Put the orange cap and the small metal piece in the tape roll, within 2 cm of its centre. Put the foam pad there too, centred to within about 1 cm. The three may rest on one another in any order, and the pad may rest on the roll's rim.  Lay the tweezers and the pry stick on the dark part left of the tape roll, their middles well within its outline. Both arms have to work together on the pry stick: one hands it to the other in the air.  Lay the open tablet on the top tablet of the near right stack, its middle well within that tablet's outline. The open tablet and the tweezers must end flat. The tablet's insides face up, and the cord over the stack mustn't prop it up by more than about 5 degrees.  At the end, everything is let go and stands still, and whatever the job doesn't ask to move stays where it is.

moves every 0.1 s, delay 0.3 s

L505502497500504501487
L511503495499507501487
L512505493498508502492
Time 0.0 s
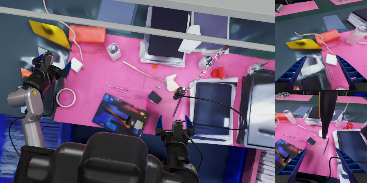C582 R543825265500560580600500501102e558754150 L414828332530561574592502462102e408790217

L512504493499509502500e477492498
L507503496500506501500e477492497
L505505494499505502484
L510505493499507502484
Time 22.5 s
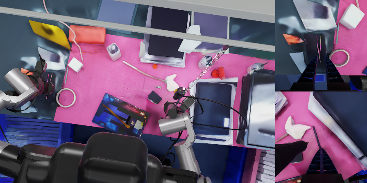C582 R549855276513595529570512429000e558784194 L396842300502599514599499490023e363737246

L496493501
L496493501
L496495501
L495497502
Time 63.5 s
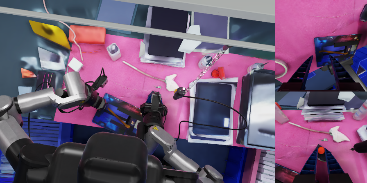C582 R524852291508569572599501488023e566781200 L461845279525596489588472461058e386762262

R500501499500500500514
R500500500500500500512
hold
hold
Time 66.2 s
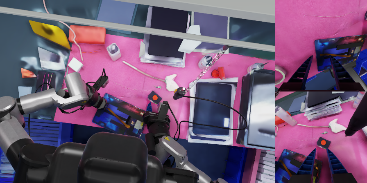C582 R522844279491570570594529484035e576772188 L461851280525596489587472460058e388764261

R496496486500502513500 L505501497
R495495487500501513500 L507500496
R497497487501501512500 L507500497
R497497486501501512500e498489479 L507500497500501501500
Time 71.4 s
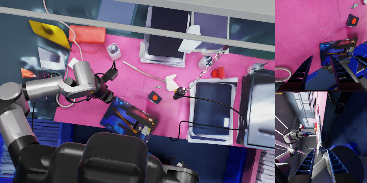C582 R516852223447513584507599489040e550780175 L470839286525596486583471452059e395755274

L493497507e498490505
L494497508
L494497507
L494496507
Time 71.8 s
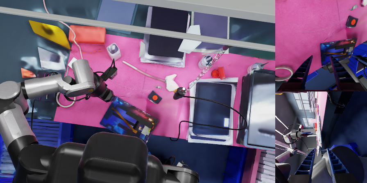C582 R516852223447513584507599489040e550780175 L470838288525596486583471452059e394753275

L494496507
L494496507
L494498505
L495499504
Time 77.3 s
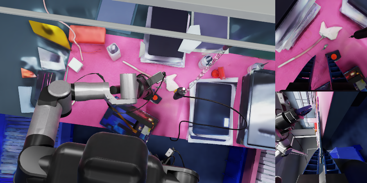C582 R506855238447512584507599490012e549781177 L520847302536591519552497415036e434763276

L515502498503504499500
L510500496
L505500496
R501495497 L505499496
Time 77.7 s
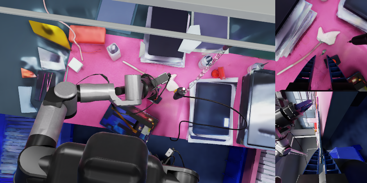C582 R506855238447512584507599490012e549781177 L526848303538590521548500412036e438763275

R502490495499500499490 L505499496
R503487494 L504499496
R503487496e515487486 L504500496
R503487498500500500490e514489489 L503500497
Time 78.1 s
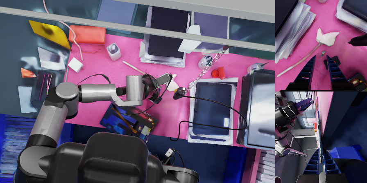C582 R506854238447514584508599488012e551779174 L526848303538590522548501412036e439763275

R503487498 L502500498e503495503
R502487497 Le502494504
R502488499
R502489500500501500491 L498500502
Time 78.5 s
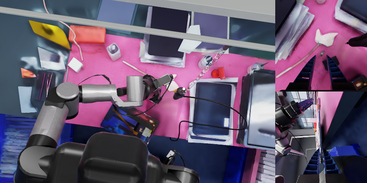C582 R507850236447516583509599487010e556775169 L527848301539590521547500412036e440763275

R503490500 L498501501
R503491500 L498501501
R503492501
R503492502
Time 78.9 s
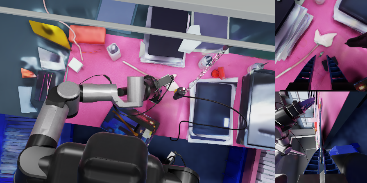C582 R507847234447517583509599485009e558772166 L528848301539590521547501412036e440762276

R503492502
R503491501
R503491501501500500493
R503491501
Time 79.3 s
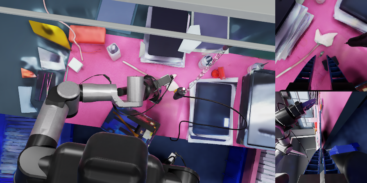C582 R508846233447517583509598485008e559770164 L527848302539590521547501412036e440762276

R503491501 Le502495503
R502491501 Le502494503
R502491502501501500494
R502490502
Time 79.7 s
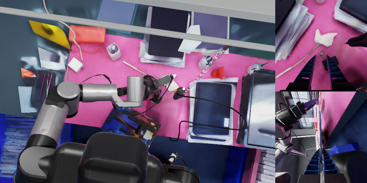C582 R508844233447518583509598484007e560768162 L527848301539590521547500412036e440762276

R502491503
R502492504
R501493505
R501493505
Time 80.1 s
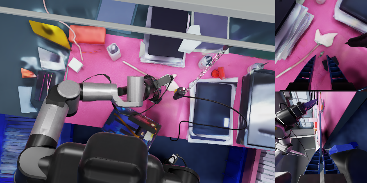C582 R509843232447520582510598483007e561766161 L527848302539590521547501412036e441761277

R501493505
R501493505
R501493505
R499494503
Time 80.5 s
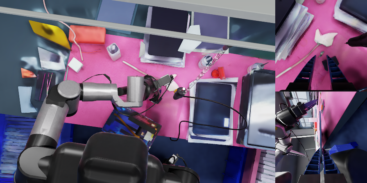C582 R509843232447520583510598483007e561766161 L527848302539590521547501412036e441761277

R499497502
R500498501
hold
hold
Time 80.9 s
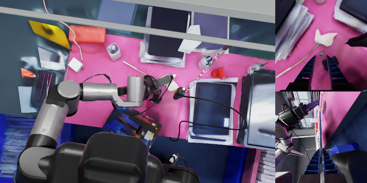C582 R509842232447518583510598485007e561766161 L527848302539590521547501412036e441761277

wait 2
R504498497501502499494 L501502501
R508496493501503498494 L501504501
R509496489501504498494 L502506500
R509495488501504498494 L504506496
R510495488501505498494 L505506495
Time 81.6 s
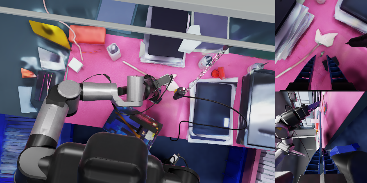C582 R511840232449517585510598486007e561765160 L527848303538590522548501412036e441761277

R509496489501504498494 L505505496
R509496489500504498494 L505505496
R510496489500505498494 L504505496
R509495488501505498494 L504505495
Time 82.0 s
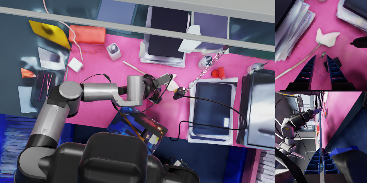C582 R515838228455516588512599488007e559762156 L527850303538590522548501412036e442761276

R509495489501504498494 L504504495499500500500
R510496488501504498494 L505504495
R510495488501505498494 L505504496
R509496488500505498494 L505504496
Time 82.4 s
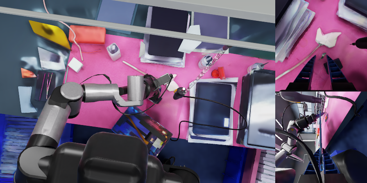C582 R518836224461516591514598489007e557760153 L527852303538590522548501412036e443762275

R509496489500504499494 L504505496
R509496489501504499494 L504504495
R509496488501504498494 L503503495
R509496488500505499494 L504502495e504497501
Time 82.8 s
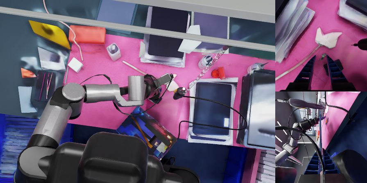C582 R522833220467515593516598490007e555758151 L528854304538590522548501413036e444762275

R510495488500505499494 L504502496e504497501
R509495488500505499494 L504500497
R509495488500504499494 L504501496
R509495488500504499494 L504501496
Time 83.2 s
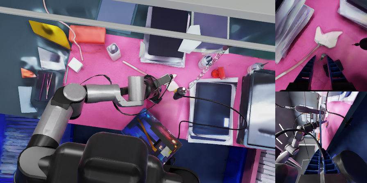C582 R526831216473514595517598491007e553756149 L528855303538590522549501413036e445762274

R509495489500505498494 L504501496
R509496489500505499494 L502501497500501500464
R510495489500505500494 L501501498500500500464
R510495489499505500494 L501501498499500500477
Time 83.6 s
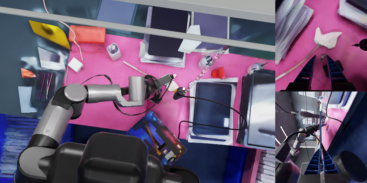C582 R530828213480513597518598491007e552754148 L529855303538590521548501412036e445762274

R509495488499505500494 L501501498499500500495
R509494488500505501494 L501501497
R510495489499505501494 L501501497
R510495489499505500494 L501501497
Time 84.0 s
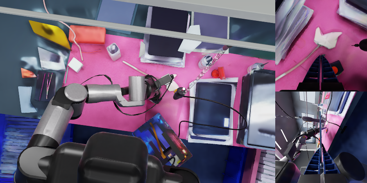C582 R534826209487513598518598490007e550752146 L529855303538590521548500412004e445762274

R509495489499504500494e490494495 L501501497
R510496490499505501494e490494495 L501501497
R512496490498506501494 L501501497
R512496490498506502494 L501501497
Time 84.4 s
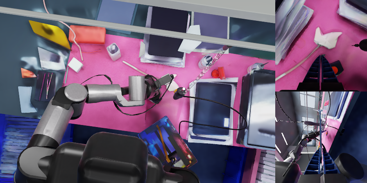C582 R538823205492513599516598489007e548750144 L529855303538590521548500412004e445762274

R511495490498505502494 L501501497
R512495490498505501494 L502501497
R512495490498505502494 L502501497
R510496491499505502494 L501501497
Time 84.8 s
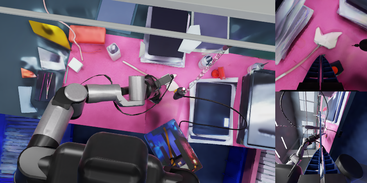C582 R543822202501514599513598486007e546748143 L529855303538590521548500412004e446762274

R510497493498505502494e491494496 L501501497e502496502
R512499493497505502494e491493496 L501501497e502496502
R515499492497506502494 L501502497
R515500492497506502494 L500501499
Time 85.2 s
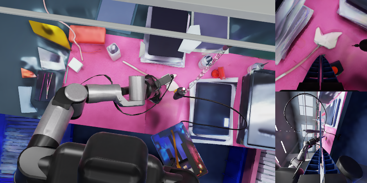C582 R547820199507516598509598483007e545745141 L529855303538590521548500412003e446762274

R514500493497506502494
R514500493497505503494
R514501493498505503494
R515502494498505502494e494497498
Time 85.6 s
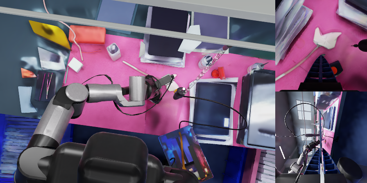C582 R553819197515520597504598479007e543742140 L529855303538590521548500412000e446761275

R515503494497505501494e492497498
R516503494497505501494
R515502495498505502494
R513502495498504502494
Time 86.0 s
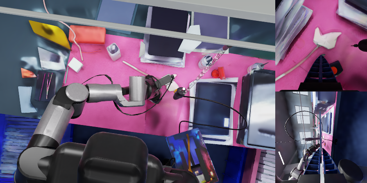C582 R558820195521523595500597477007e542740139 L529855303538590521548500412000e446761275

R511502495498504501494
R511503496498504501494
R507502497
R506502497
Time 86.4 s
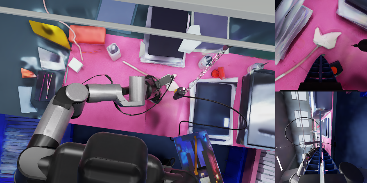C582 R564820194526525593496597475007e541739139 L529855303538590521548500412000e446761275

R507502497499502501494e493500499
R509502497499503501494e492500499
R508502496499503500494
R507502497499502500494
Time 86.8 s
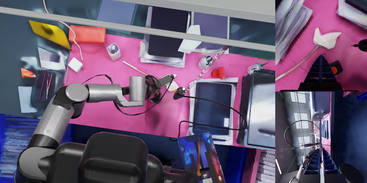C582 R566821193528526592494596474007e541739139 L529855303538590521548500412000e446761275

R506502497499502501494
R506502498
R506502498499502500494
R507503497
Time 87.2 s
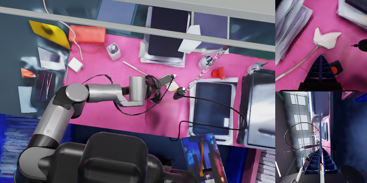C582 R569821192531527591492596474007e540739139 L529855303538590521548500412000e446761275

R506502497499502500494
R506502497e494499499
R506502498499502501494
R507502496498503501494
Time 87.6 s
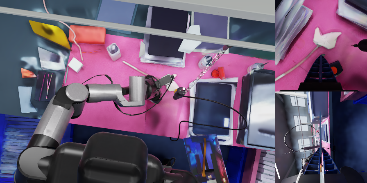C582 R571822192533527590492596474007e539739139 L529855303538590521548500412000e446761275

R506501497
R505501497
R505501497499501500494
R503501498
